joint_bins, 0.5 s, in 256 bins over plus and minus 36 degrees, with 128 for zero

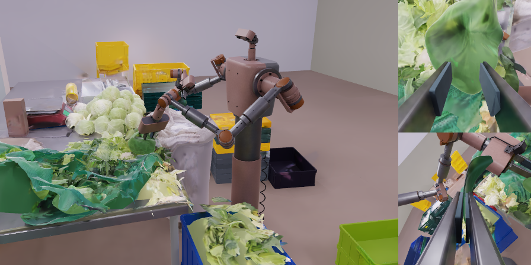R joints 150 -62 -124 -117 79 62 41, 387 -36 349, 32 91 -28, 66 -42 -62, 2. L joints -142 -87 134 -79 -57 79 26, 610 51 183, 15 -62 -77, -97 -23 0, 31. Camera 942 1740 825, -32 -88 -34, -94 34 0

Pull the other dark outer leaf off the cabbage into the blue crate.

128 128 128 128 128 128 128 0 141 136 43 59 178 220 91 101
